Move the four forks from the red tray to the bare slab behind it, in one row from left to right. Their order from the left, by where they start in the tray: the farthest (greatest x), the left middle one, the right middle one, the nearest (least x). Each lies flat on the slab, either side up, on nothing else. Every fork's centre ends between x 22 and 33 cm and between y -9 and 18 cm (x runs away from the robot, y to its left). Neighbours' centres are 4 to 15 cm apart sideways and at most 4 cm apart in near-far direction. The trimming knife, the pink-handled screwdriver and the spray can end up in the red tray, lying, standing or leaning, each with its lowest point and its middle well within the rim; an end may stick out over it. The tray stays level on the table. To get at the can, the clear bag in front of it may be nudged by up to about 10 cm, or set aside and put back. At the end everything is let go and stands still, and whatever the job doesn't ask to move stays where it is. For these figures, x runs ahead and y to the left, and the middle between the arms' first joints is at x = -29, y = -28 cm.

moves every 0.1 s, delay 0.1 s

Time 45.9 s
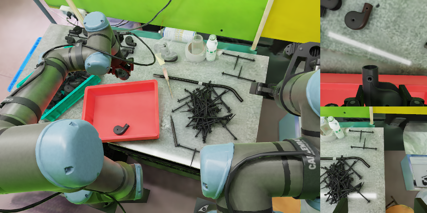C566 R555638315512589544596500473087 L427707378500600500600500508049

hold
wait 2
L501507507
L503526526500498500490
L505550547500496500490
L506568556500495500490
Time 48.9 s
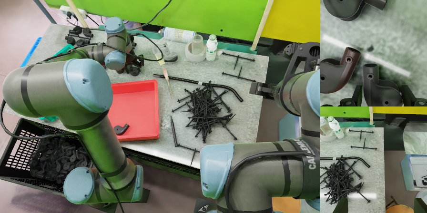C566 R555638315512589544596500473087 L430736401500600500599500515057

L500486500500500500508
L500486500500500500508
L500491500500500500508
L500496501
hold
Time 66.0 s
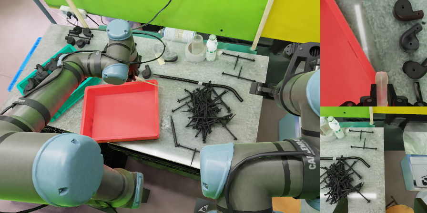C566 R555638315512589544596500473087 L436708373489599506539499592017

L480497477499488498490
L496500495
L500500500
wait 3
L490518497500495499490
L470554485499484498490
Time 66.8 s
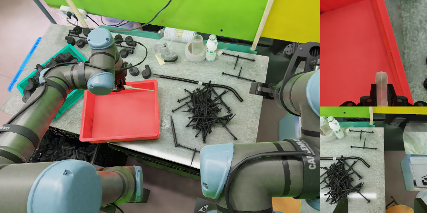C566 R555638315512589544596500473087 L428707364491600503523499597017

L454584469498474497490
L460574465498476497490
L480538479499487498490
L496510494500497500490
hold
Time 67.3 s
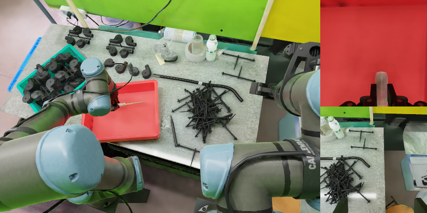C566 R555638315512589544596500473087 L414732353494600499496500600017

hold
hold
hold
L500504499
L500508499
L500508499
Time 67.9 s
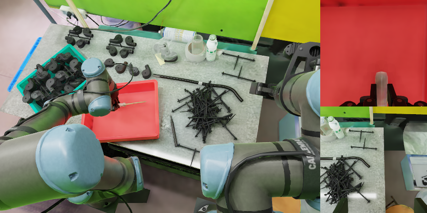C566 R555638315512589544596500473087 L414732353493600500496500600017

L500506500
L500506500
L500506500
L500504499
L500502499500500500514
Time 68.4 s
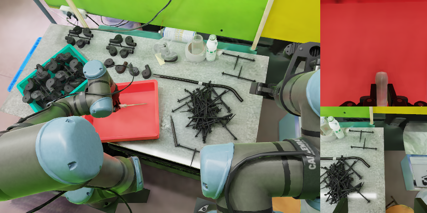C566 R555638315512589544596500473087 L414735354493600500496500600017

L500502499500500500507
L500502499500500500507
hold
hold
hold
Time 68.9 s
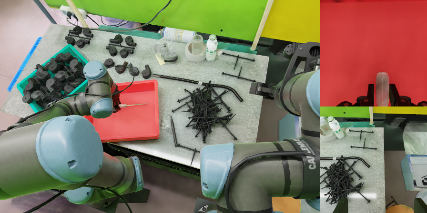C566 R555638315512589544596500473087 L414736353493600500496500600024

L500494499
L500488499
L500489500
L499489502
L499487501
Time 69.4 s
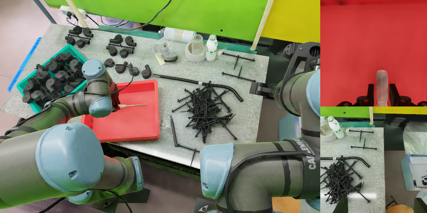C566 R555638315512589544596500473087 L414733353493600500496500600024

L499488501
L500494501
hold
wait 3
L506498500499503499500
L523491499497512499500
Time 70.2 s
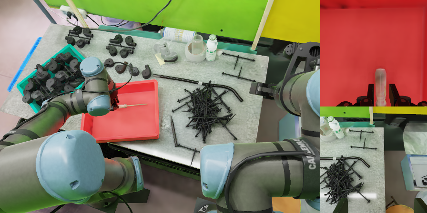C566 R555638315512589544596500473087 L414730353493600500496500600024

L546480496495524498500
L566469489493534497500
L577461478491541496500
L581456467490544496500
L577454458490544497500
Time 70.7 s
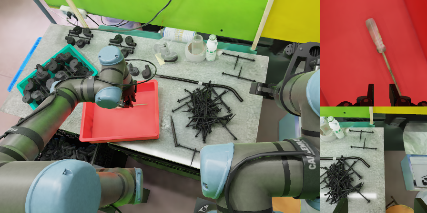C566 R555638315512589544596500473087 L439718348496600491541510591024

L566456455491540498500
L550463458492532498500
L531476471495521499500
L513489486498509499500
L503497497
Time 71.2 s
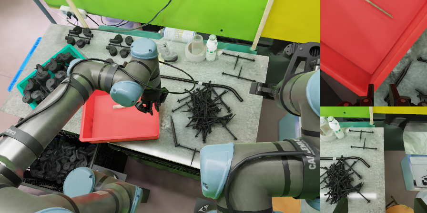C566 R555638315512589544596500473087 L464702331492598482580517557024

hold
hold
hold
L511517498498508499500
L534555490494524498500
L553590476491539497500
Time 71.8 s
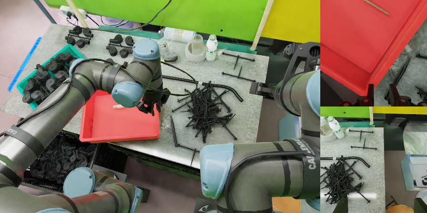C566 R555638315512589544596500473087 L467705331492598481584517551024

L546585471491536498500
L523546481495519499500
L506513494498505500500
hold
hold
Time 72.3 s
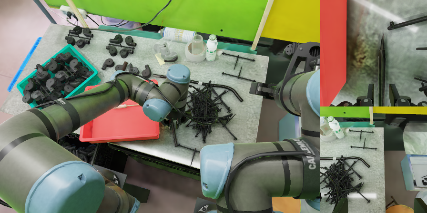C566 R555638315512589544596500473087 L480730323487596476597518517024

hold
L499506499500500500495
L498511497500500500495
L498510497500500500495
L499509498
L499510498
L498511497
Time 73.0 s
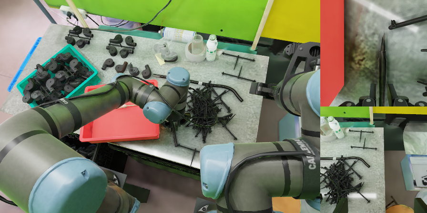C566 R555638315512589544596500473087 L480733322487596476597517517019

L499508498
L500506499
L500505500
L500504499
L500503500500500500481
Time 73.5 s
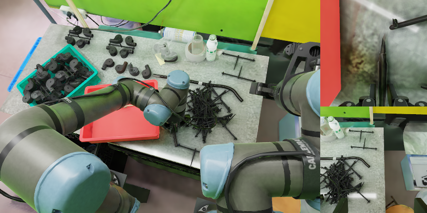C566 R555638315512589544596500473087 L479736322487596476597517517019

L500502500500500500481
L500501500500500500482
L500501499500500500488
L499501499500500500488
L499501499500500500488
L497500499500504500490
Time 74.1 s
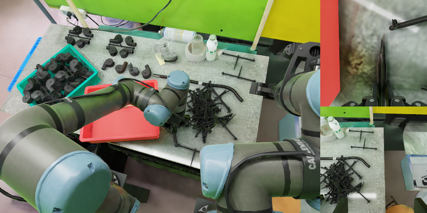C566 R555638315512589544596500473087 L479737322487596477597517517012

L494498498500507500490
L494498498500507500490
L498492500500503500490
L501488503
L503483505
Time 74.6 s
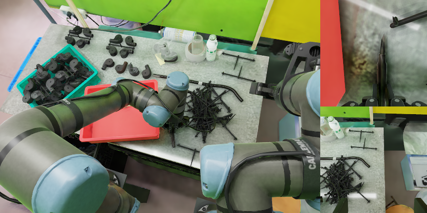C566 R555638315512589544596500473087 L478735321485596477598517510012

L503484505
L502489503
L501495501
hold
hold
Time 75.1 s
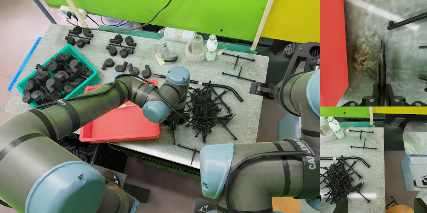C566 R555638315512589544596500473087 L479731323486596477598517510012

hold
L496491502
L487470506500498500490
L474445510501496500490
L466430508501495500490
L465433502501495499490
L475453498500496499490
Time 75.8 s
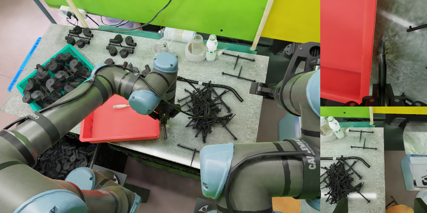C566 R555638315512589544596500473087 L469711325486596477597517515012

L487478499
L497495500
hold
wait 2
L497502502501498500490
L488507506501490499490
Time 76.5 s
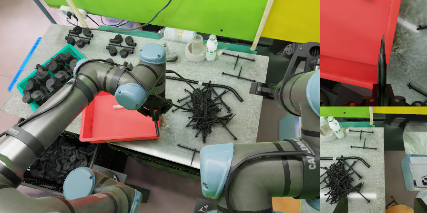C566 R555638315512589544596500473087 L465703324488597477597517518012

L475516510502479498490
L462524513503468497490
L453529513504460497490
L448533511504454496490
L447535507504451496490
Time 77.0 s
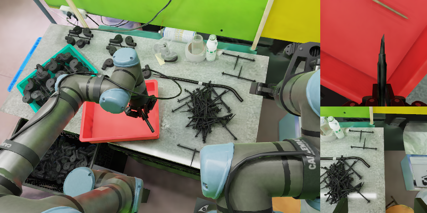C566 R555638315512589544596500473087 L452710329499598478585512551012

L449536504505451496490
L454534501505453496490
L460531499504456496490
L467526497503462496490
L476520497502471497490
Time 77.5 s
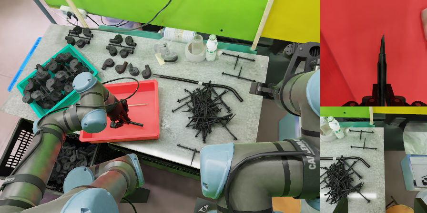C566 R555638315512589544596500473087 L430726331517598492527503596012

L486513498502482499490
L495506499501492500490
L499502499
hold
hold
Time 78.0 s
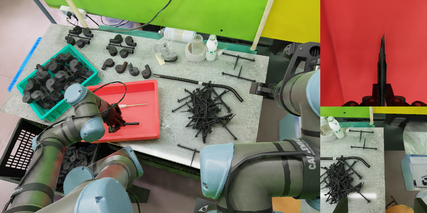C566 R555638315512589544596500473087 L423731330520598500499500600012

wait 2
L500504499
L500508500
L500507500
L500506500
L500506500
L500506500
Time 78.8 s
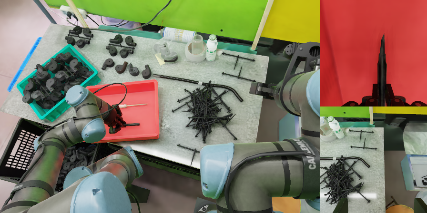C566 R555638315512589544596500473087 L423734330520598500499500600012

L500504500
L500502500500500500514
L500502500500500500510
L500501500500500500510
hold
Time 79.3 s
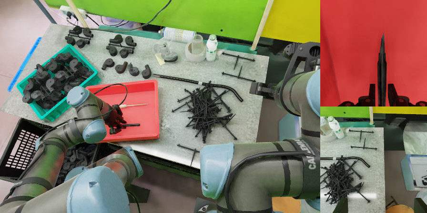C566 R555638315512589544596500473087 L423735330520598500499500600022

hold
hold
L500494500
L500488500
L500483501500500500540
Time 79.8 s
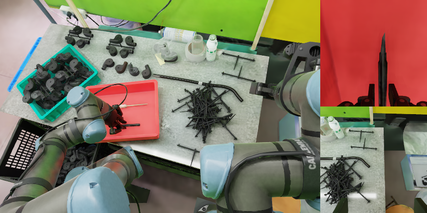C566 R555638315512589544596500473087 L423734329520598500499500600022

L500483501500500500540
L500489501500500500540
L500495500500500500530
L500499500500500500518
L500499500500500500506
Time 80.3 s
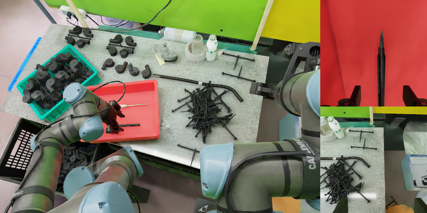C566 R555638315512589544596500473087 L423729329521598500499500600063

hold
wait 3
L500498507501501501500
L502491525505502504500
L509481551510503507500
L523471575515504508500
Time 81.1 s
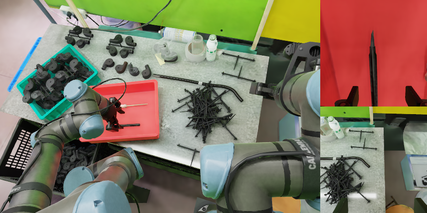C566 R555638315512589544596500473087 L424727335518598503501496600066

L543466590518505507500
L565464594521506504500
L584466586521506501500
L592469570520505497500
L584476550516504496500
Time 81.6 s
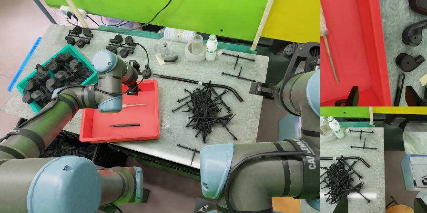C566 R555638315512589544596500473087 L449711375512594532510467594066

L558485529510502496500
L527494511504501498500
L506499502
hold
hold
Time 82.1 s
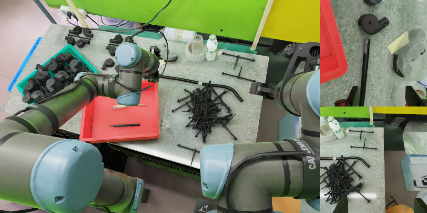C566 R555638315512589544596500473087 L468706385517589543511455589066

hold
L503502506501500501500
L511507521504501502500
L524514542508502502500
L536523556511503502500
L545532561513504502500
L549539557514503502500
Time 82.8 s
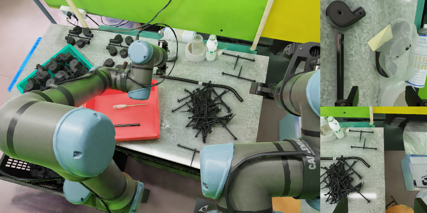C566 R555638315512589544596500473087 L477712401516584552514446583066

L548542547513503502500
L541538534511502501500
L527527519507502500500
L512513508503500500500
L503503501
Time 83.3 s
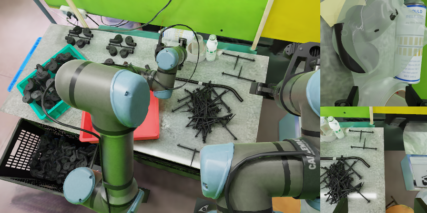C566 R555638315512589544596500473087 L494727418516574565518433572066

hold
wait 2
L501503503
L500505506
L500508509
L499508509
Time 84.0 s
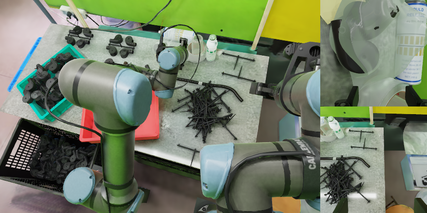C566 R555638315512589544596500473087 L495728420516574565518433572066

L497506512
L495504514
L495502510
L493502506
L489501504
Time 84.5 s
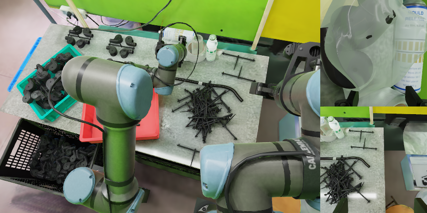C566 R555638315512589544596500473087 L493730424516574565518433572066

L485501505
L486500504
L491499503
L492499503
L491499503
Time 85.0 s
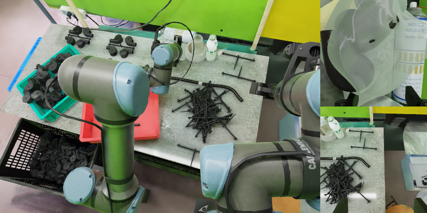C566 R555638315512589544596500473087 L488730426516575565518433572066

L490499503
L491499502
L492499503
L491499503
L493500502
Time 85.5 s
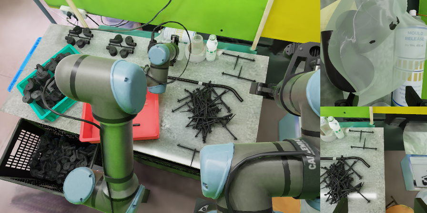C566 R555638315512589544596500473087 L485730427516575565518433572066

L499495501
L505489501
L508485502
L509485502
L505491501
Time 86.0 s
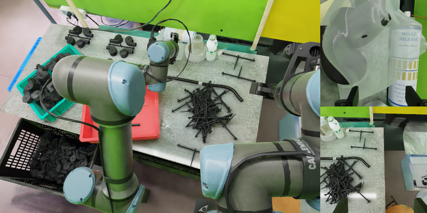C566 R555638315512589544596500473087 L485727428516575565518433572066

L503495501
hold
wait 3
L501500503499501500500
L505502510497501501500
L510504519493502502500
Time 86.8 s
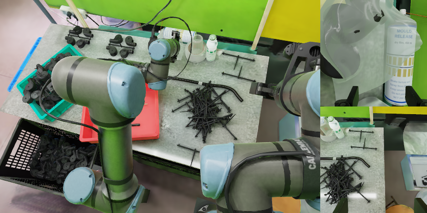C566 R555638315512589544596500473087 L487725429516575564519434573066

L514507526490502503500
L516507528488503503500
L517506527487503504500
L516503524487503504500
L515501519488502504500
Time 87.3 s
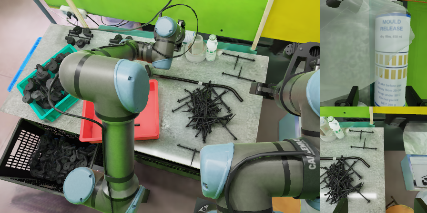C566 R555638315512589544596500473087 L493727440514585550524448582066

L511500514491502503500
L507500508494501502500
L503501503497501501500
L501502500
L501503500
